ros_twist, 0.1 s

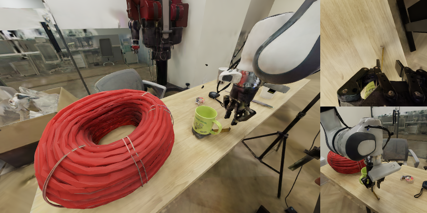R 432 -61 86, -3 1 -100, -91 42 3, 37. Camera 303 370 408, 70 -42 -58, -53 -85 -4

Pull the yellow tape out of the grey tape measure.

twist: {linear: {x: 0.000, y: 0.000, z: 0.000}, angular: {x: 0.00, y: 0.00, z: 0.00}}
gripper: {position: 0.036}
